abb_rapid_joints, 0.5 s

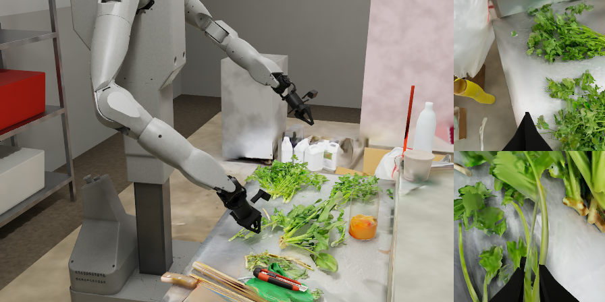R joints -4 -39 28 62 -11 -13 33, 494 -379 32, 39 37 -84, 68 -73 0, 13. L joints 33 51 -66 -86 65 20 -13, 640 233 234, 66 -26 -70, -38 -92 -1, 0. Torso joints -144. Base. Head -17 66. Camera 698 -1953 893, -18 92 -34, 98 19 0
T_ROB_R: MoveAbsJ [-3.7,-39.3,28.1,62.4,-11.1,-12.7,33.4], vmax, fine, tool0;
T_ROB_R: g_MoveTo 13.3;
T_ROB_L: MoveAbsJ [33.5,50.6,-66.0,-86.3,65.5,20.3,-12.8], vmax, fine, tool0;
T_ROB_L: g_MoveTo 0.0;
Set_torso [-143.7];
Set_base [0.0,0.0,0.0];
Set_head [-16.9,66.1];

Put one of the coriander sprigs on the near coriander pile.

T_ROB_R: MoveAbsJ [-0.7,-43.6,25.6,71.2,-13.1,-17.5,33.4], vmax, fine, tool0;
T_ROB_R: g_MoveTo 12.0;
